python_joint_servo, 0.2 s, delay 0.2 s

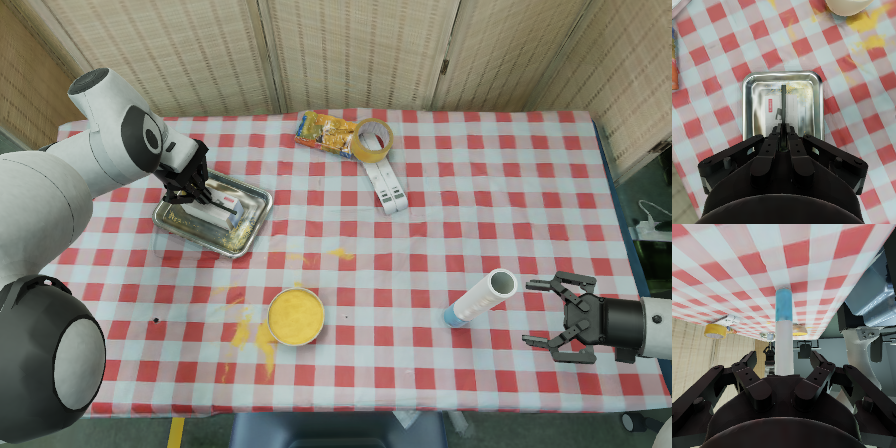R joints 2 15 -49 -139 57 88 -25, 360 -355 168, 22 89 -41, -97 24 0, 85. L joints 2 34 4 -100 -18 125 87, 632 267 85, -11 -23 -97, -90 43 1, 6. Camera 231 -42 878, 38 2 -92, 0 -100 -2
right.servo_j([0.029, 0.265, -0.848, -2.426, 0.994, 1.537, -0.430])
right.gripper.move(0.085)
left.servo_j([0.037, 0.600, 0.065, -1.741, -0.316, 2.173, 1.521])
left.gripper.move(0.006)

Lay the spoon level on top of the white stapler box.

left.servo_j([0.038, 0.604, 0.065, -1.737, -0.319, 2.176, 1.517])
left.gripper.move(0.036)
